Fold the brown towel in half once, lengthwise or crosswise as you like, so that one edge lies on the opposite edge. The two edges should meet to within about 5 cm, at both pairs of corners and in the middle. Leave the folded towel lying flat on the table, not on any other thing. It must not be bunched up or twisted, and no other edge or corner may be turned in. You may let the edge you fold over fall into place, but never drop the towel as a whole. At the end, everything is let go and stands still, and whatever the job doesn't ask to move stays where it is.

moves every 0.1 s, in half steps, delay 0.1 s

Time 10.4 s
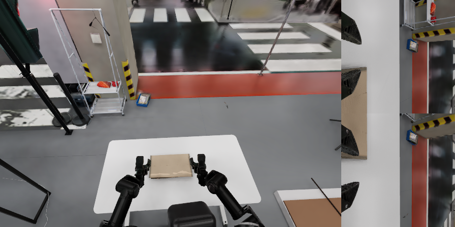C546 R550793410498554584600500503048e600756288 L449793407498554584600500503049e424758274

done
